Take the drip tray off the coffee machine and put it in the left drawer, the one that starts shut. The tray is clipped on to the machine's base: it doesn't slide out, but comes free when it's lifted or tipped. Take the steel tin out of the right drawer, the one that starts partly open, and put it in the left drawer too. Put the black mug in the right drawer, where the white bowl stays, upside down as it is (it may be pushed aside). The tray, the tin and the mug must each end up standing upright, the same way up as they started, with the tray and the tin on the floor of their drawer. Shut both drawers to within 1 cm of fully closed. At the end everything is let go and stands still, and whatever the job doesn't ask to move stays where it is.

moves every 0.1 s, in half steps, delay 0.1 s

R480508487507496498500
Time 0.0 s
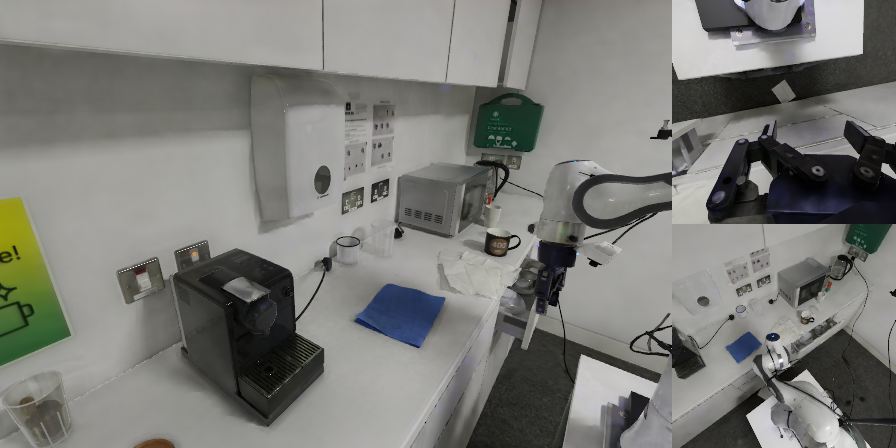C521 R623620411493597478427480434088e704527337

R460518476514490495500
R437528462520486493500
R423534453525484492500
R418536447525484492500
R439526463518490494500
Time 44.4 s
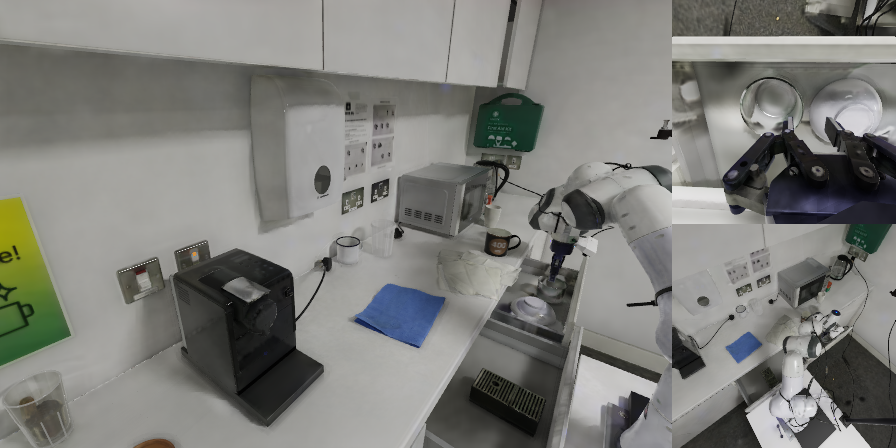C521 R715670534500600501439501421046e665556436

R508506500
R508506502
R506504501
R503504503
hold
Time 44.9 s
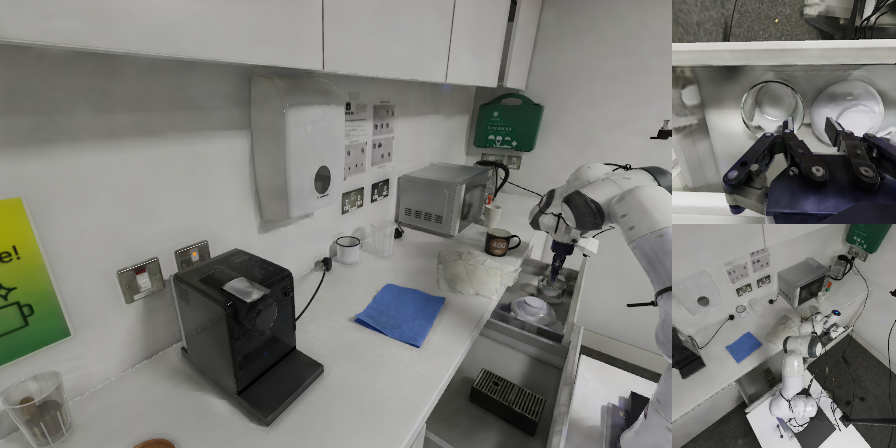C521 R717671534500600500437500422046e665557436

hold
hold
hold
hold
hold
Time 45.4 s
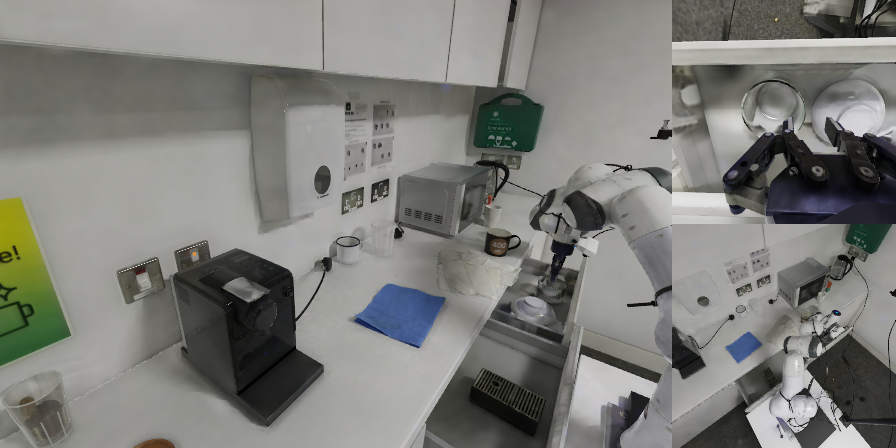C521 R716671534500600500437500422046e666558437

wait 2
R500522500
R500546500
R501570502
R504586507
R507578512
R506566516
R506540518504500499460
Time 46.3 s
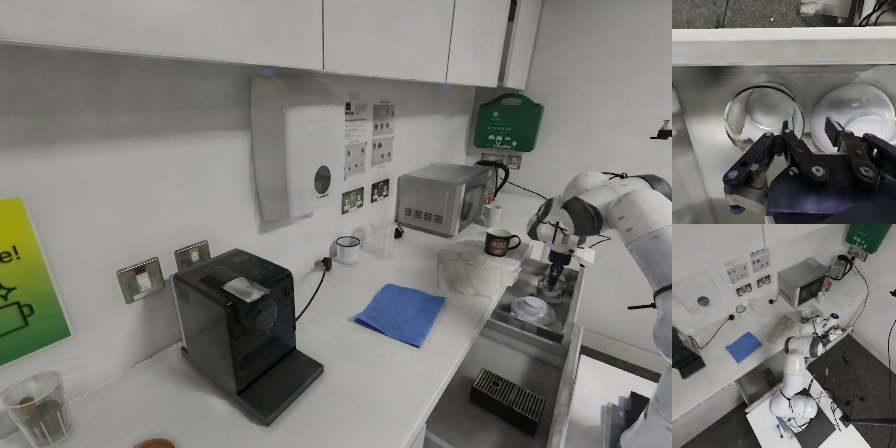C521 R716684533500600497437498422046e667563439

R504518517506500499460
R502506517506500499460
R500500516506502499467
R501502515506502499476
R502504511506502499486
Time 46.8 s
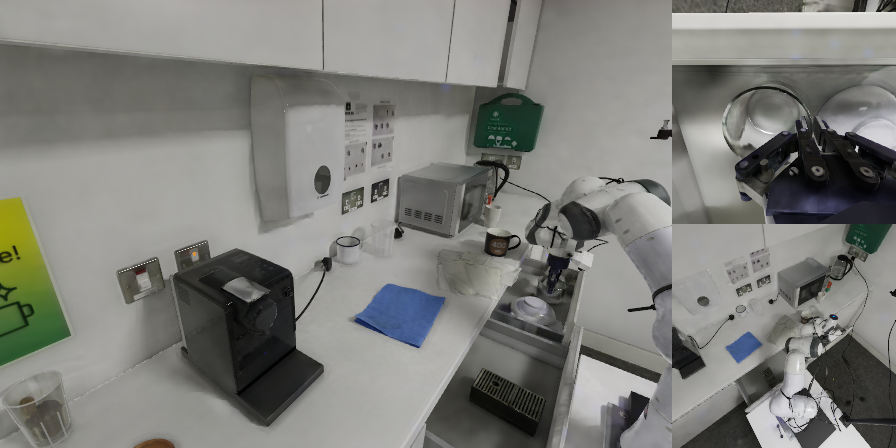C521 R716686534500600497438498422010e668565440

R500506508504502501494
R498508500502500500495
R499510498501500502495
R499510498
R499510496
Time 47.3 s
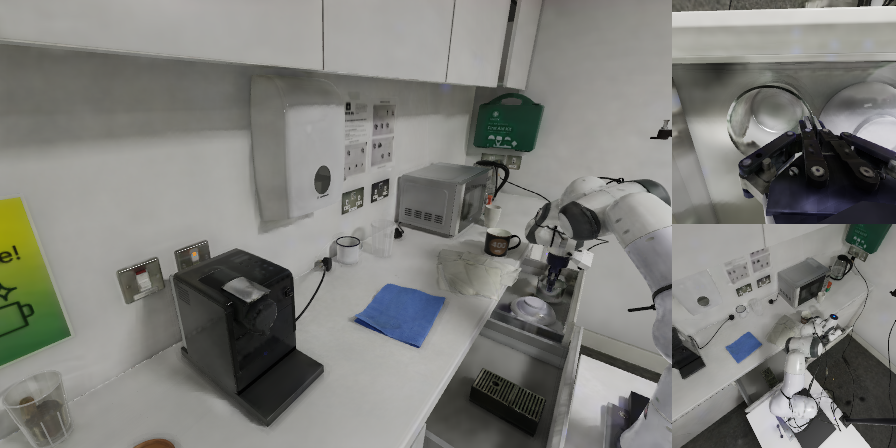C521 R717685536500600500437500422005e668565440

R499510496
R499510496
R499490494
R499472494
R499444494
R499418494
R498398493
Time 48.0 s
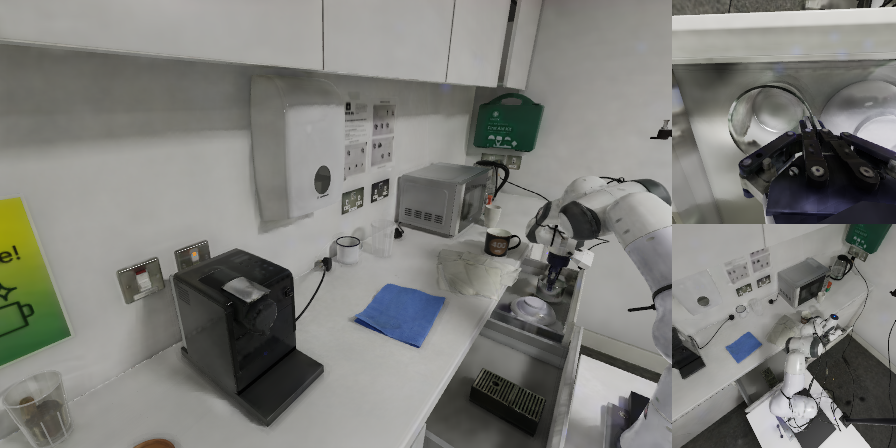C521 R717683536500600501436501423004e668564440

R497386489
R497404485
R498428481
R499452477495498497496
R502466476495498497496
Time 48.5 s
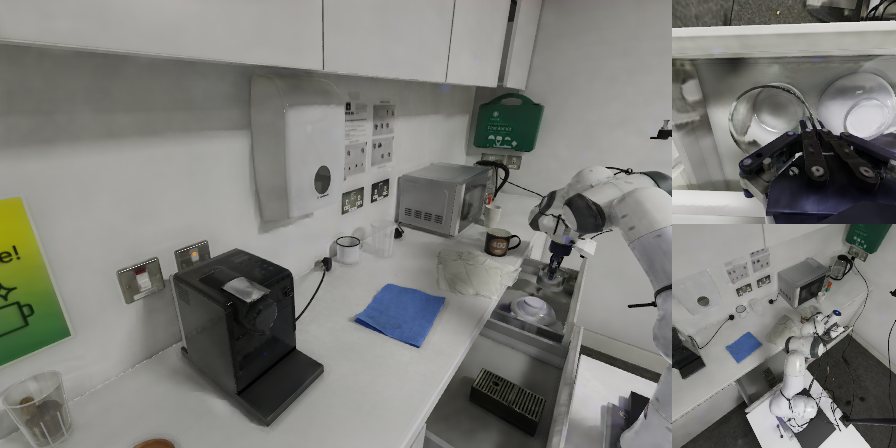C521 R717672538499600502437500422004e668559438

R499472479
R497478485
R498484491
R499492498
R502500500
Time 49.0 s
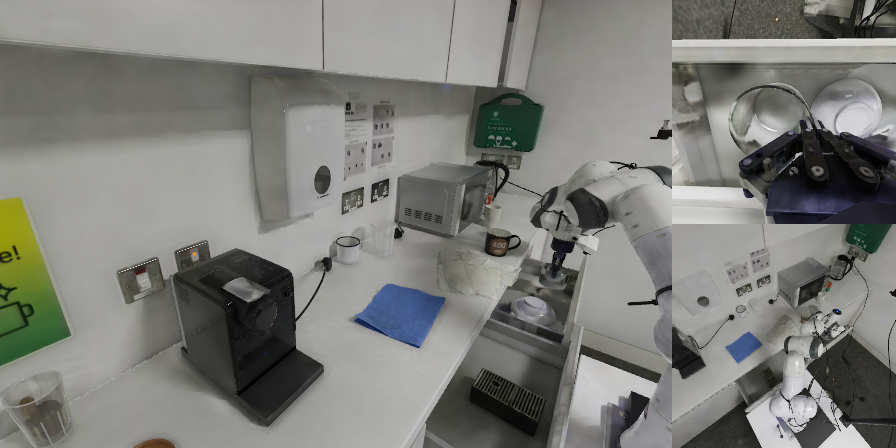C521 R716668535499600500438500422004e667556436

R501504502
R501504504
R503504505
R502504507
R502504507
R502502507
R502502507
R502504507
R488488489
R476474474
R458462453
R446450434
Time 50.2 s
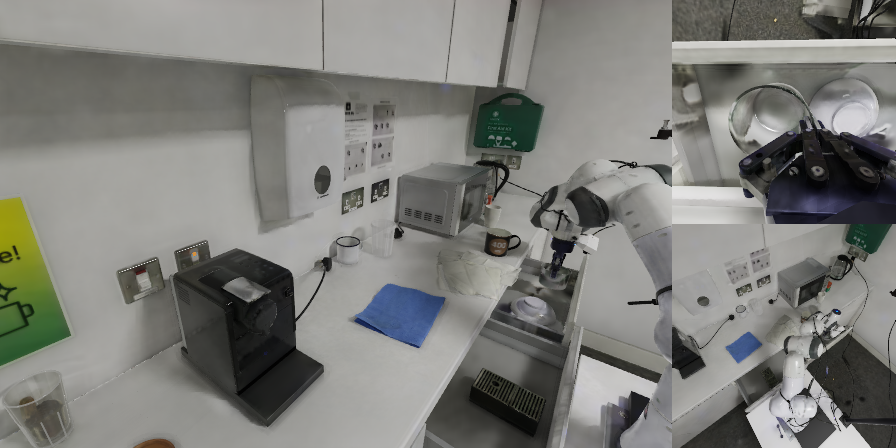C521 R715668534500600499437499422004e666554435

R437444421
R450454433
R450462426
R449468422
R443470412
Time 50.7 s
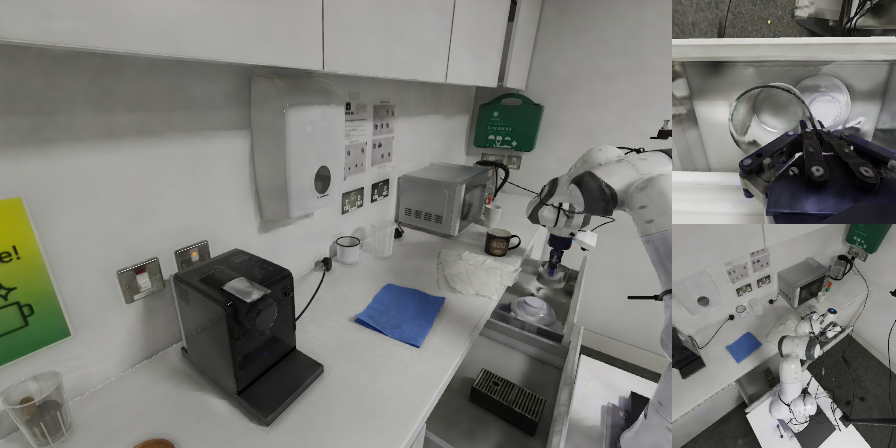C521 R705660524500600499437499422004e660543426

R448474426
R443478422
R441482420
R437484413
R447486428
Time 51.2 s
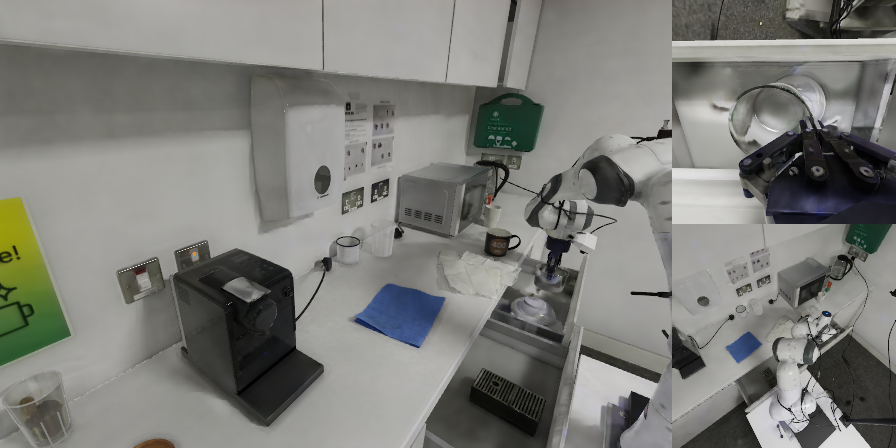C521 R695658512501600498437499422004e657534416

R444484425
R443484422
R438486415
R447486430
R446486427
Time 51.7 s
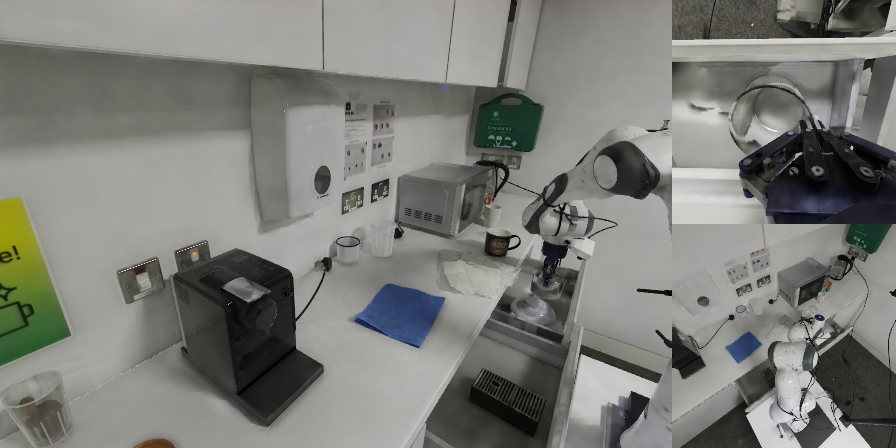C521 R686658502502600498437499422004e657528408

R444484425
R437484419
R447484432505500503496
R443484431505500505496
R441486428505502505496
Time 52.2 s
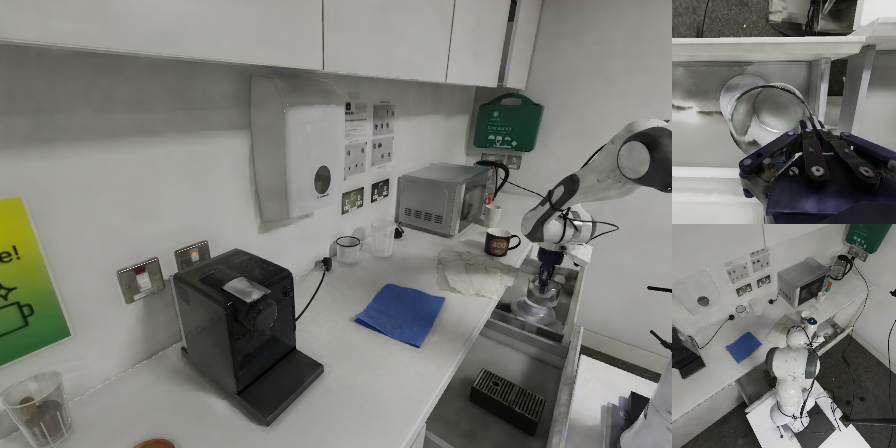C521 R675658489503600498438500422004e659522397

R437486421505502505496
R446486434505502505496
R442486433504500507496
R441486430506500508496
R436486425506502508496
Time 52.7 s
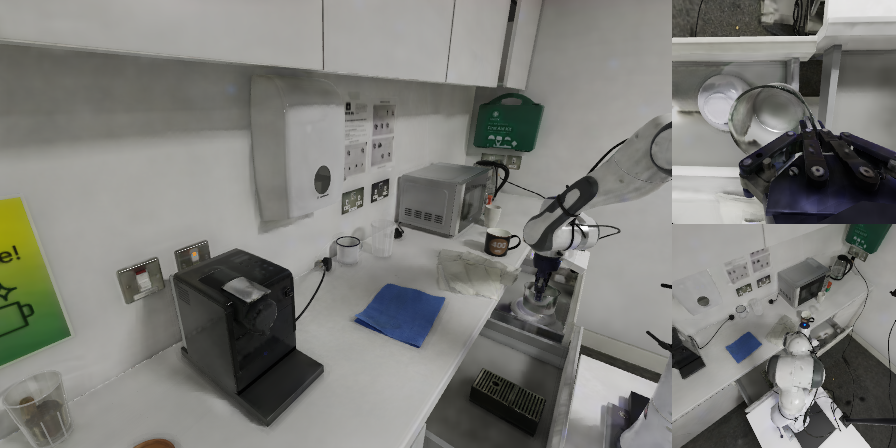C521 R666658479504600497438500422004e664518389

R443488437506502508496
R438486434504500509496
R434486431504500509496
R429488425504500507496
R439488438504500507496
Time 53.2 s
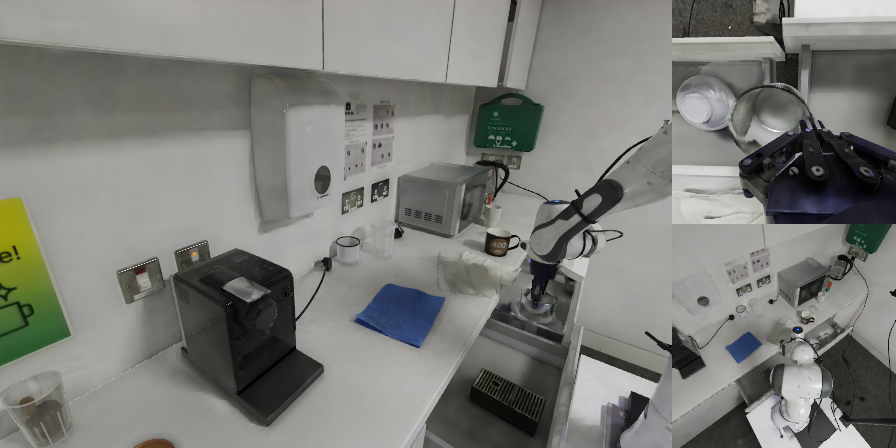C521 R657657468504600498437500422004e671516381

R437488436504500507496
R438488434504502507496
R431490426504502507496
R443490439504502507496
R445502439504500507496
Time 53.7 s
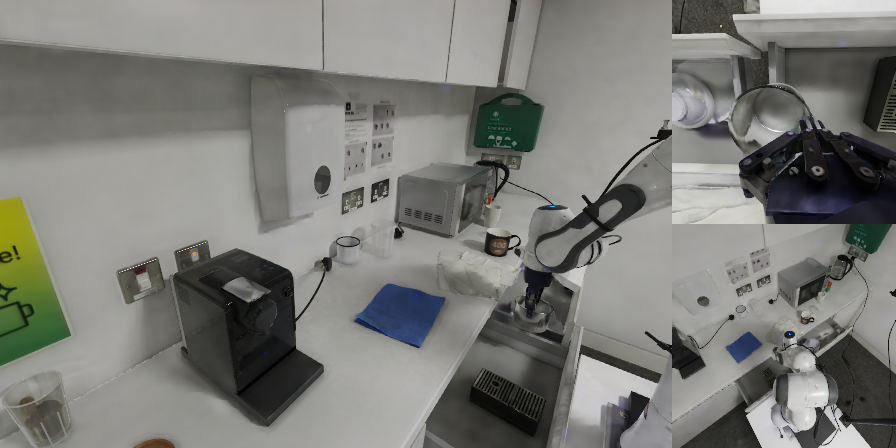C521 R645657455503600498437501422004e675515375

R445516439502500507496
R448522442503500505496
R454546452
R463564464
R473572475
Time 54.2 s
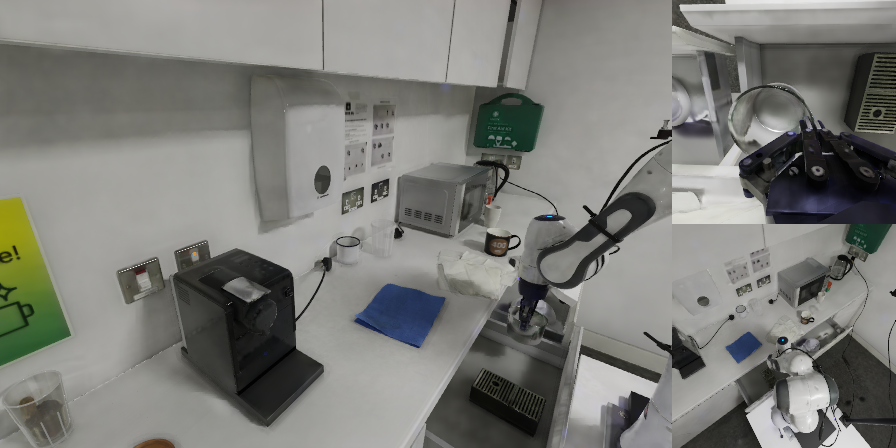C521 R637661446501600500438500422004e674515373

R483582486
R491582496
R499576504
R504564507
R503552511
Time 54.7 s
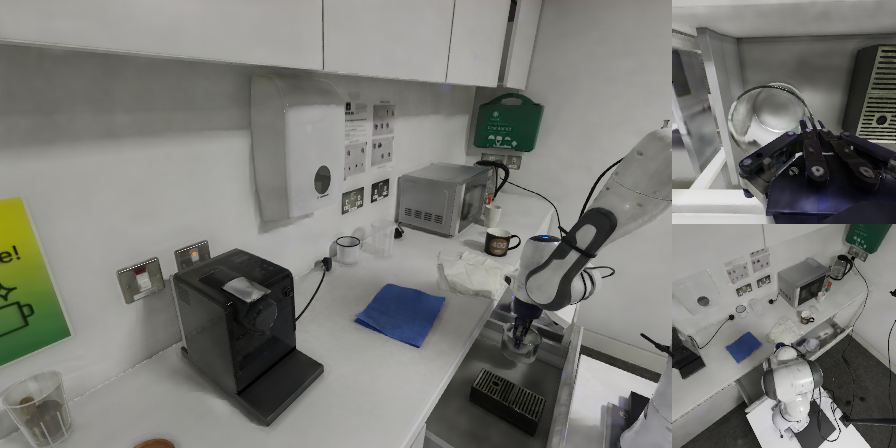C521 R633674442500600499436499423004e661517382

R501542515
R499534514
R503528515
R506526516
R506524516
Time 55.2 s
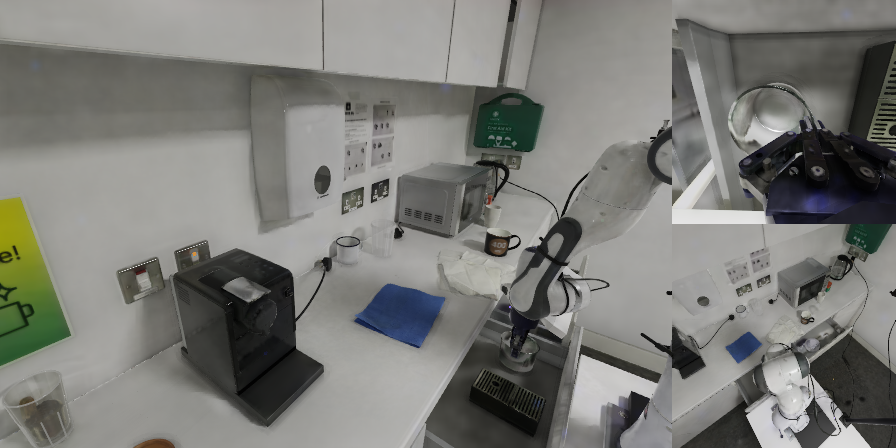C521 R633681442501600499437500423004e650520387

R507524514
R505520514
R505516514502498500536
R508514508500498500536
R509514506500498500534
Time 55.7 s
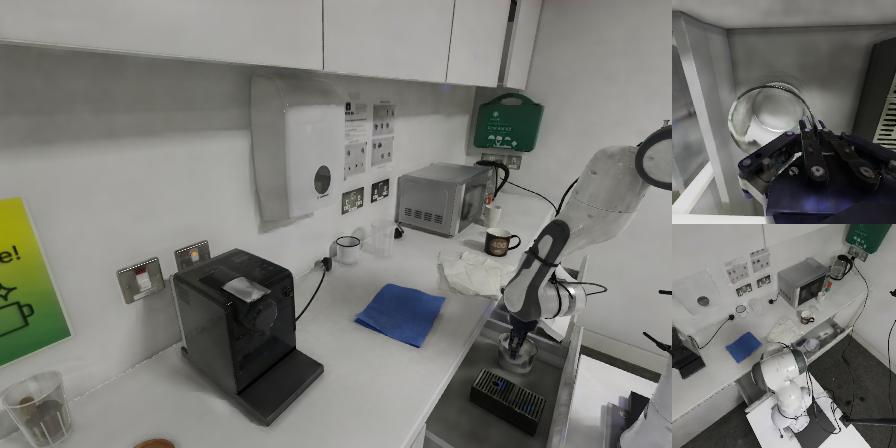C521 R633683443500600500437500422015e648521390

R508510508500498500525
R508506510502500500516
R506504510502500500507
R503502505
hold
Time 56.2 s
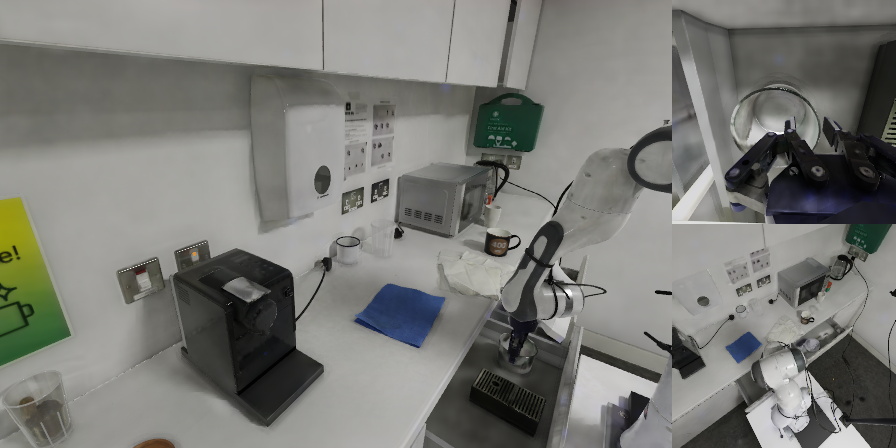C521 R634685444500600500437500422041e647522391

hold
hold
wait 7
R500472498
R502446499
R501402494
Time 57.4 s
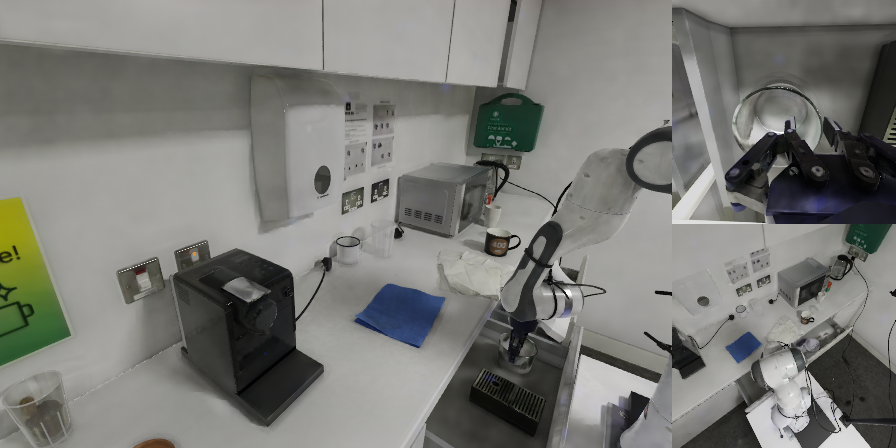C521 R634683446502600501438502422041e651521389

R498366481
R511352464490504506500e724452373
R527348455488504507500e733468361
R555376450482504508500
R577414445477502509500
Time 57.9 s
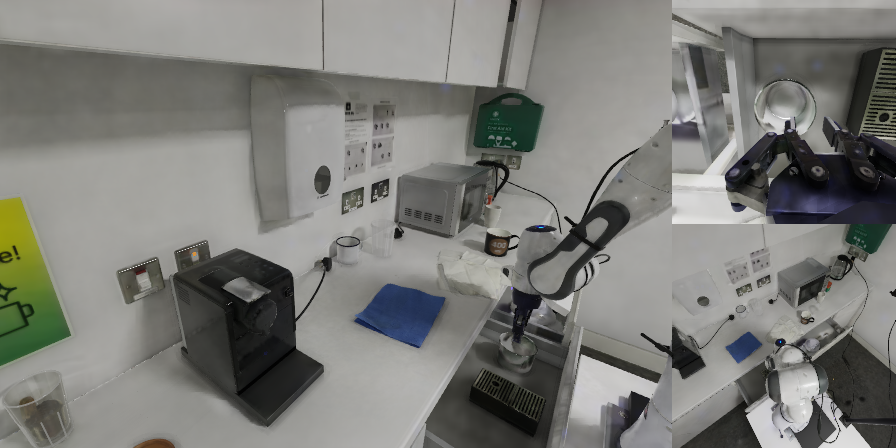C521 R636665446503600498439500421041e669515378

R581450445476500507500
R589476447474496504495
R592490450471494501495
R598496452469492501500
R581496462475494500500
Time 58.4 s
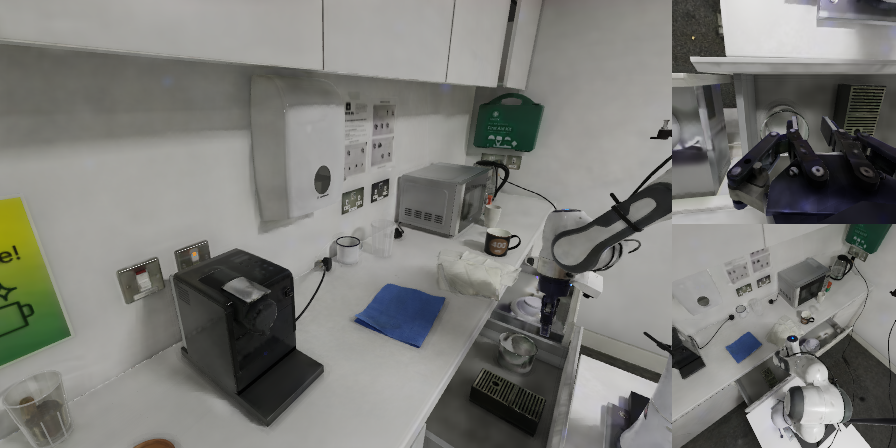C521 R650657438498598482438484423036e687516366

R584492469475494500500
R588490470473494500500
R599490466471494499500
R584492475476496498500
R590498474476496498500
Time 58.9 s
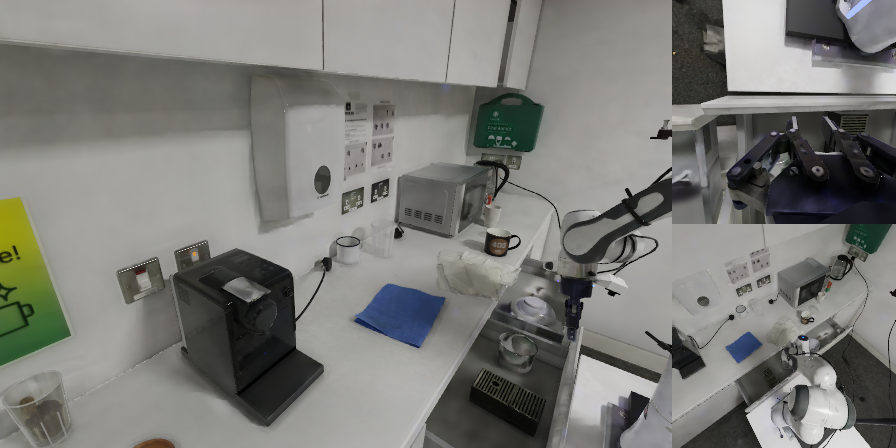C521 R664657432495594467441470425036e690516366

R595504472472494495500
R597506472470494495500
R590530476473494493495
R578552482475496494495
R554574490481496493500
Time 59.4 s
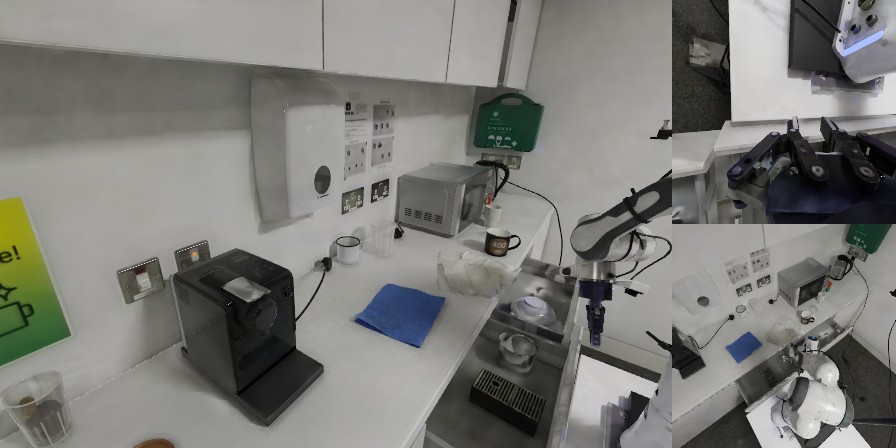C521 R677659426493588453444457429031e684516373

R538590503486496488500
R525576516491494486500
R517556523494492484500
R508532529495492485500
R496514532497496489500
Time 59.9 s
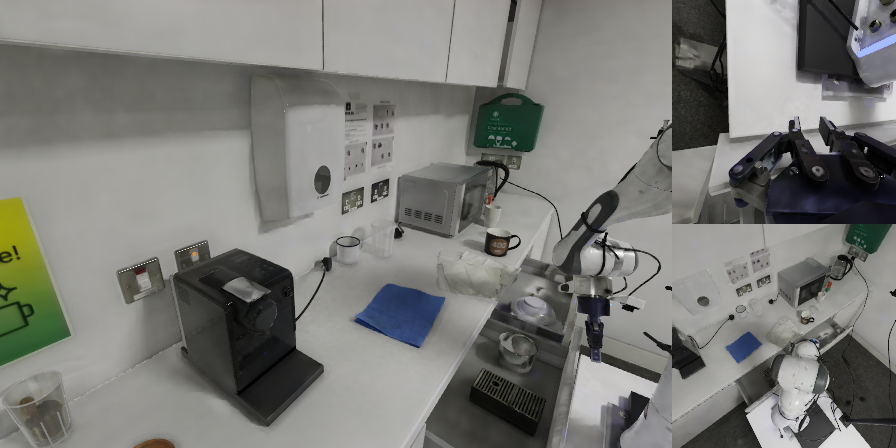C521 R678671427493586449444454430031e666518389

R488504534498498493500
R482500533
R463498544507504504500
R443498556516508512500
R428496569524512520500
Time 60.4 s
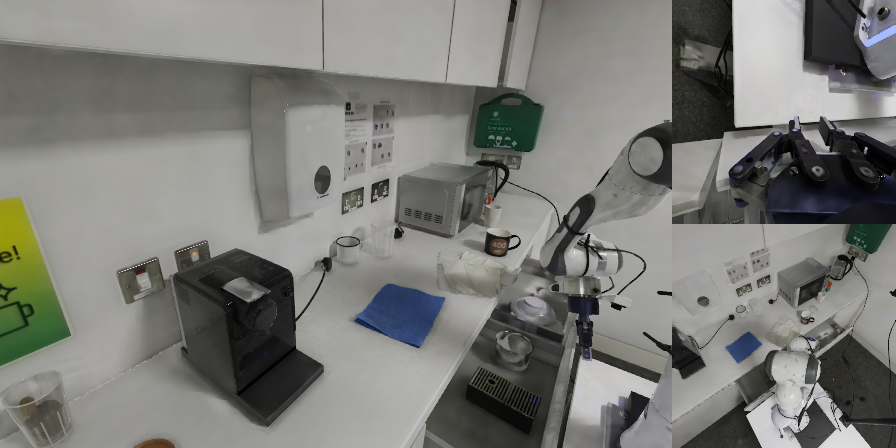C521 R675673431494586450443456431031e659520394

R420496577531514526500
R432492568527512523500
R430488569529514525500
R428486569530516528500
R436486561527514525500
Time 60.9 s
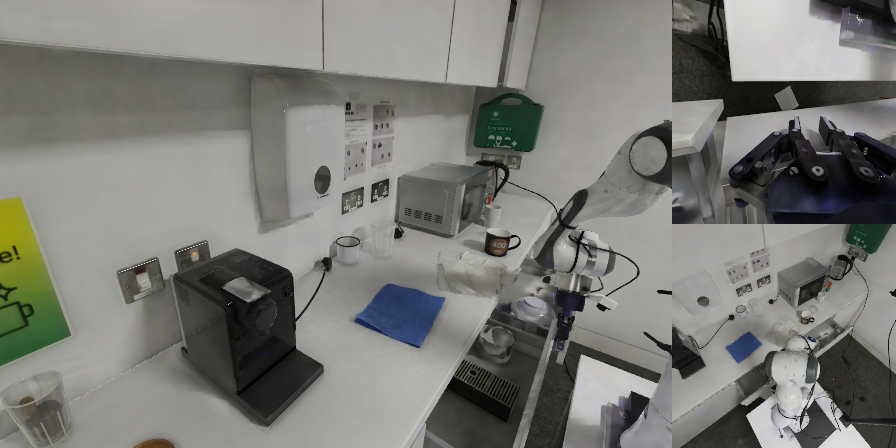C521 R663674442478591464443458429031e659520394

R431486564529514525500
R426484567530516528500
R435484558527514525500
R430484561529514525500
R424484566531514526500
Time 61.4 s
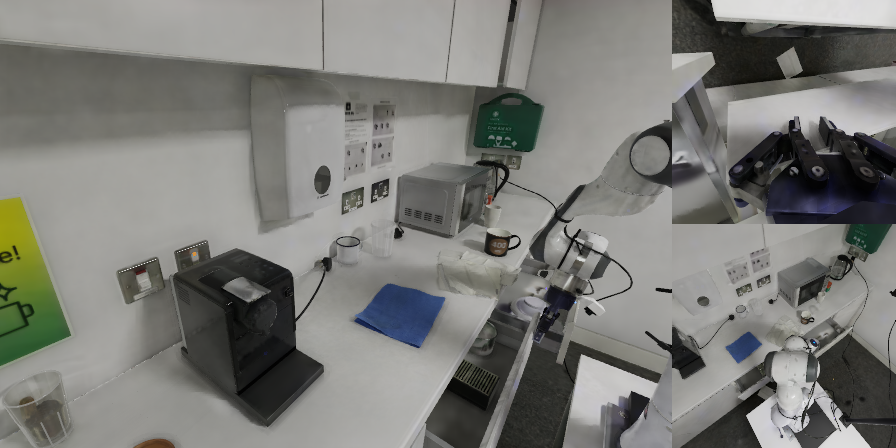C521 R650674453460590484442461428031e658520394

R435486558527512523500
R432488562527512523500
R436490561525512523500
R440492560523512522500
R445494557520510519500
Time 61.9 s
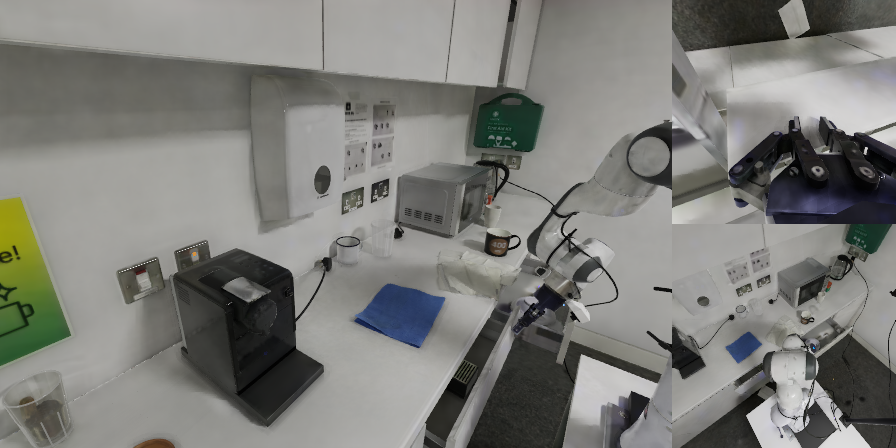C521 R640673461447585502441465427031e657521395

R453494550515508516500
R461494544511504513500
R466494539506502510500
R471494536504500507500
R474494533
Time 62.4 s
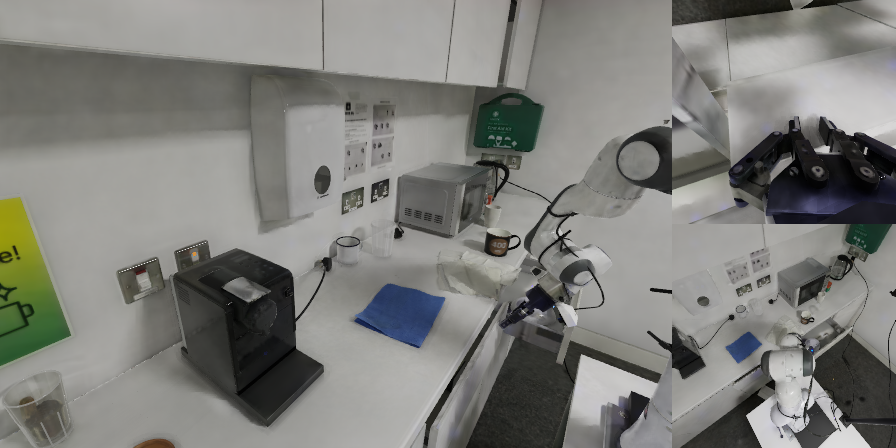C521 R633673467441580511440467427031e654523397

R474494531
R475494529
R475494527
R475494527
R478494523
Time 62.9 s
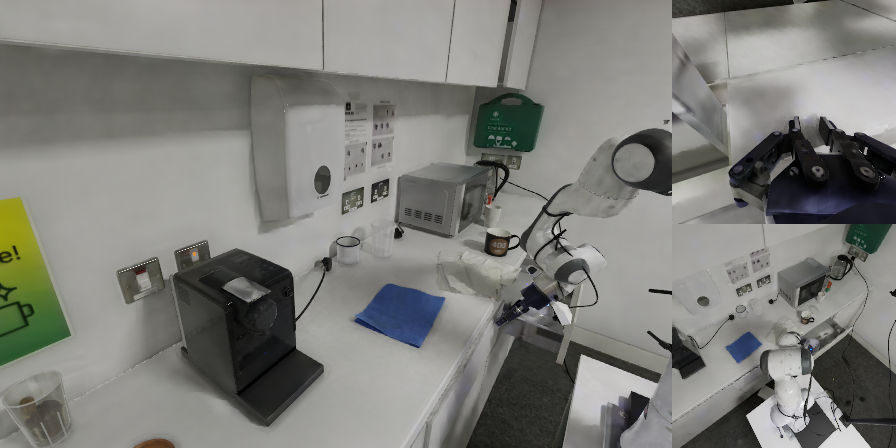C521 R630672469441580512441467426031e653523398

R481494520
R483494519
R484494517
R486496515
R489496512
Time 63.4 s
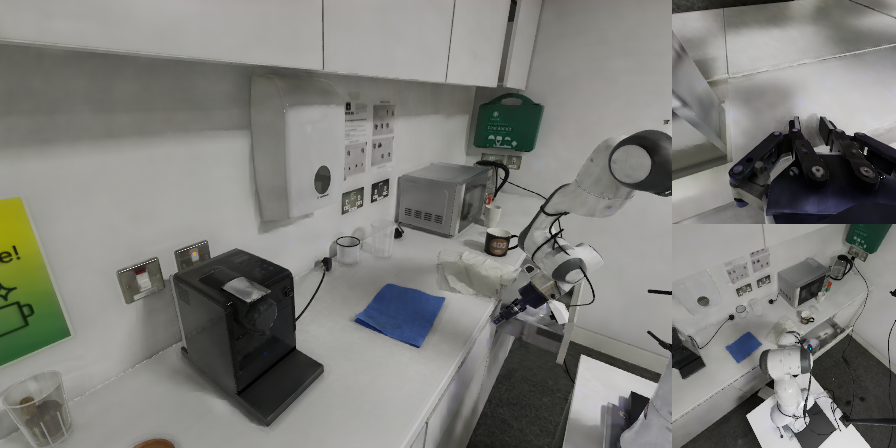C521 R629672470440579512441467426031e652524399

R492498506
R495498503
R495498503
R495498503
R495498503
R495498503
R495498503
R495498503
R495498503
R495498503
R495498503
R516494494
R539490485
R565480477500500500500
R590472466499500498500
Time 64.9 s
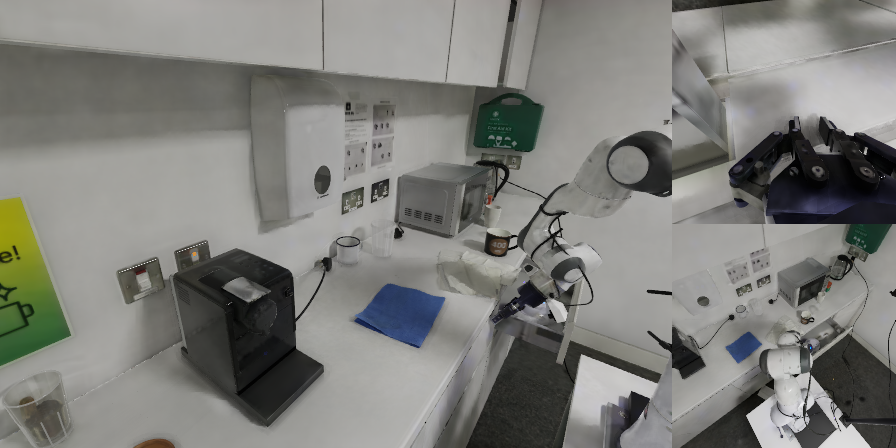C521 R631672472440579513440466427031e653524399

R588470458
R581448462497496495500
R571430470496496491500
R559402496495496485500
R552382517496496481500
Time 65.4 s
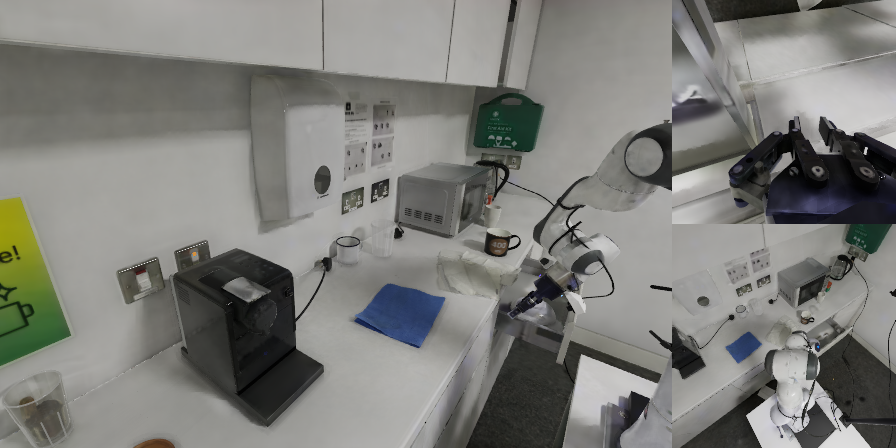C521 R644666473443582511440468427031e660521395

R545368536497496477507
R543364545498498475507
R545368552498498473507
R547376552498498473500
R546386558496496474500
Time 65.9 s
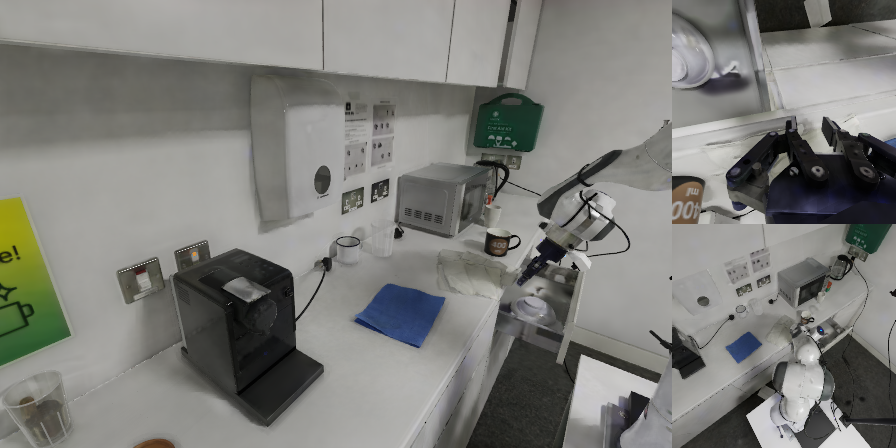C521 R651639486458590509437478426039e672516382

R542396566492496471500
R538410581491494469500
R535424595490494465500
R530454598490494465500
R528478597490496467500
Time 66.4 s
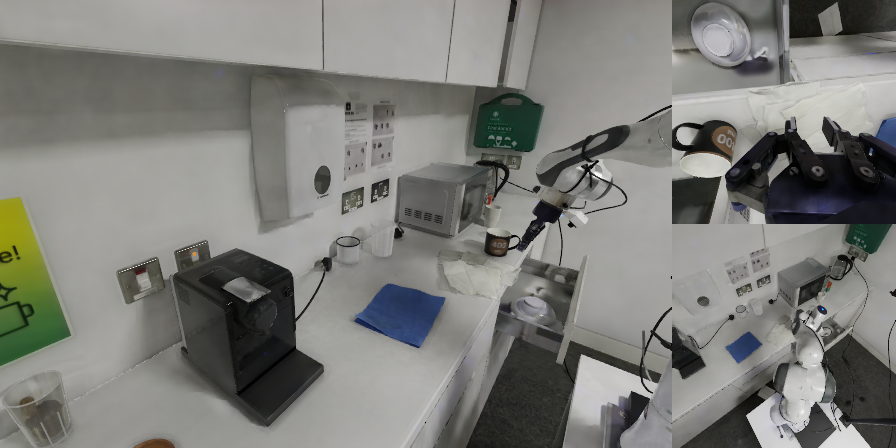C521 R654618500468594508436484424039e672516382

R527496595490496467500
R529510567490498473500
R529512569490498473500
R526510572492498475500
R525506584492498475500
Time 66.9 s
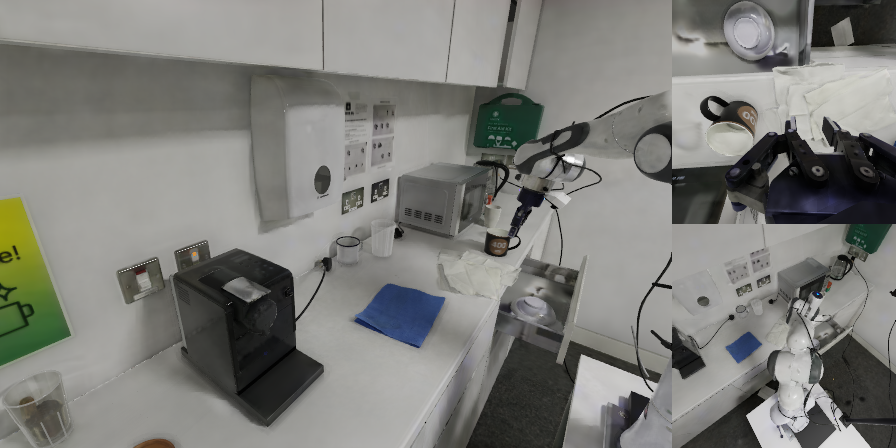C521 R654614516480598505436491424039e661521396

R523508565493498480500
R520512571493498480500
R518514572493500480500
R515510574494500482500
R515510567494500484500
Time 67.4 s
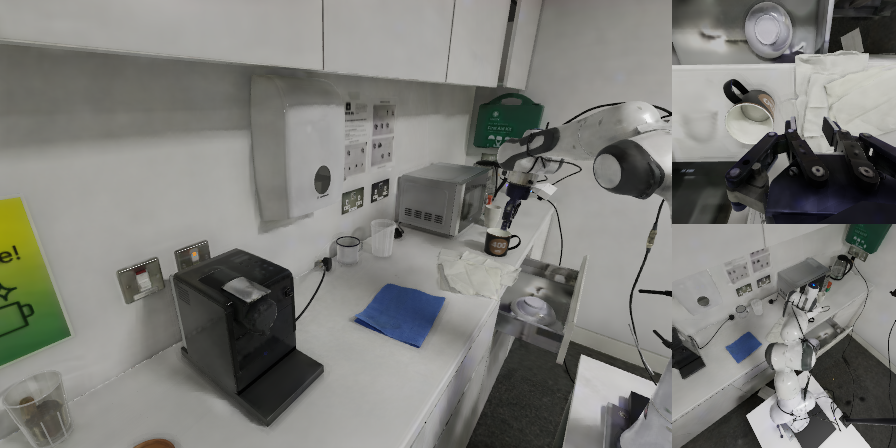C521 R654613530491600503437496422039e654529409

R517512549495500488500
R519510542495502488500
R518508535496502491500
R517506531496502491500
R518506527496502493500
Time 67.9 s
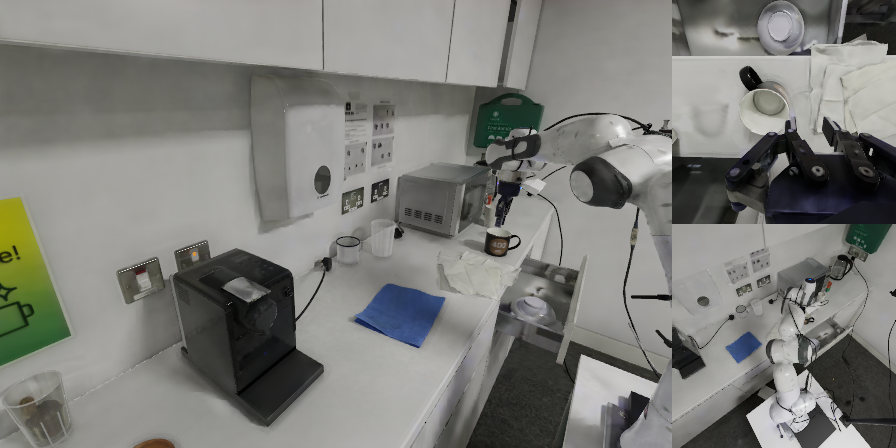C521 R653614538496600501438498422039e651536417

R517508525496502493500
R519508523498502493500
R517508523498502493500
R518506521498502493500
R517506514497502495500
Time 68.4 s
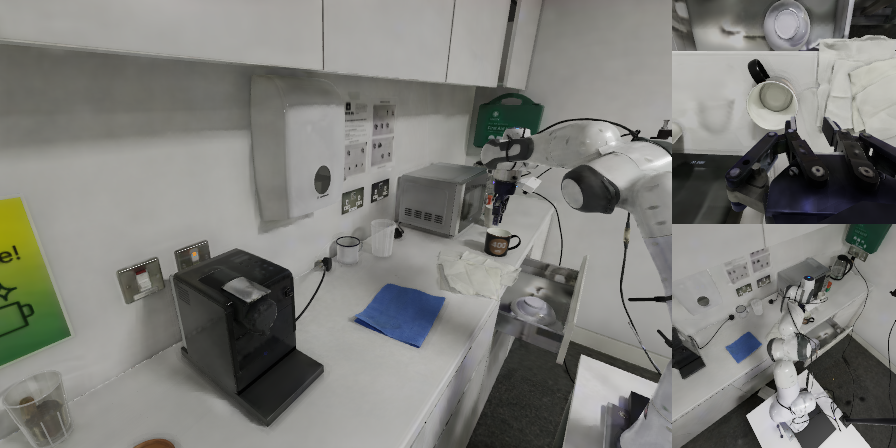C521 R653614543499600501438500421039e650540421

R519506509
R520506503
R520506501
R519506498
R517506498
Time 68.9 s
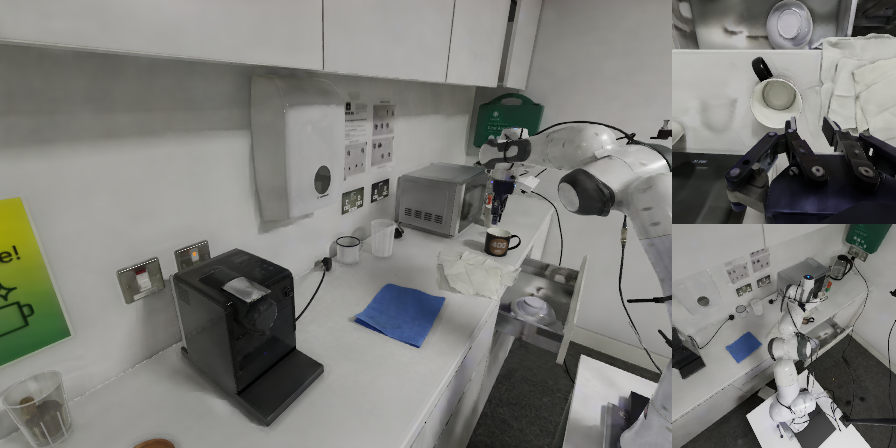C521 R654614544499600501438500421039e650542423

R511504498
R504502499
hold
hold
hold
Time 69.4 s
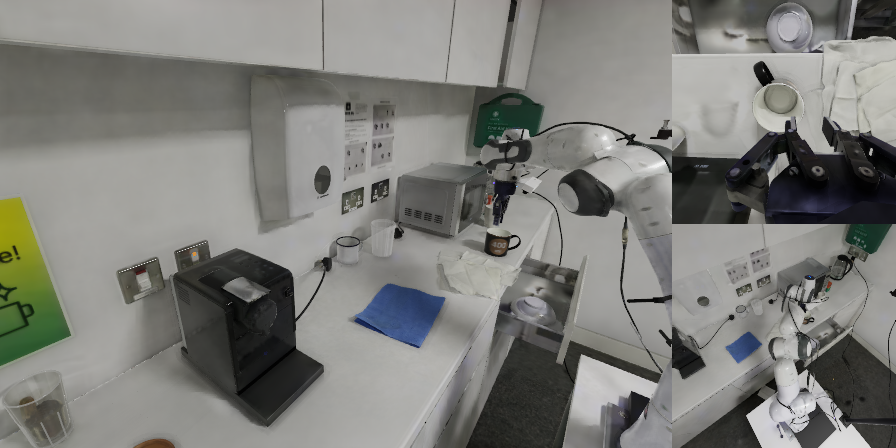C521 R655615544499600500437499422039e650543424

hold
R504500499
R504520499
R504540499
R506564499
R506580501
R505584503
R505578503
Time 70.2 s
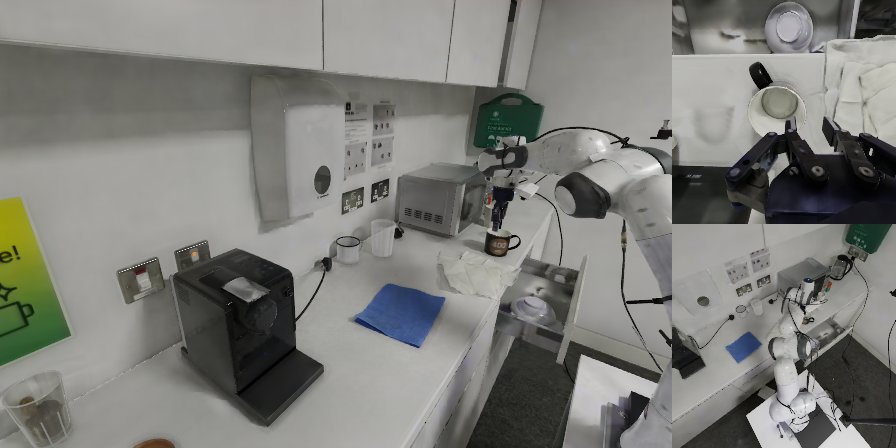C521 R655623544501600498437499422039e650545425

R504560501
R502546500
R500526500505498503461
R498512500505498505461
R498506500505498505464
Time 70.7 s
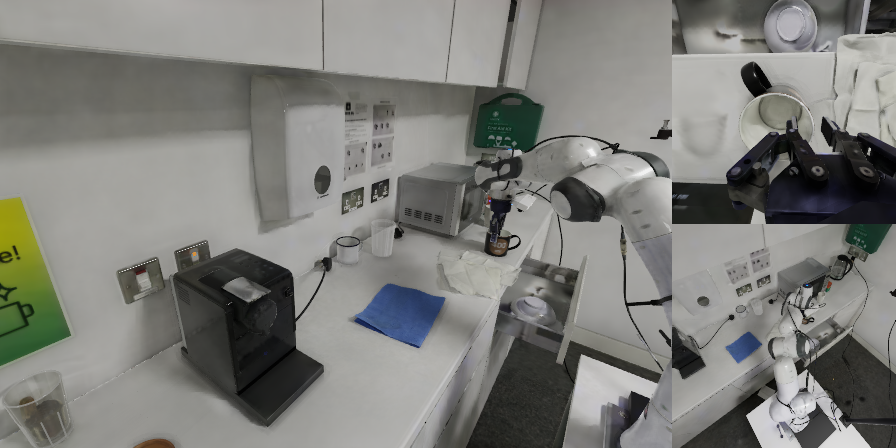C521 R656632544502600498437500423032e649547426

R498504500505498505473
R498504500505498505483
R498504500505498505492
R497504495503498505495
R498506493501498504495
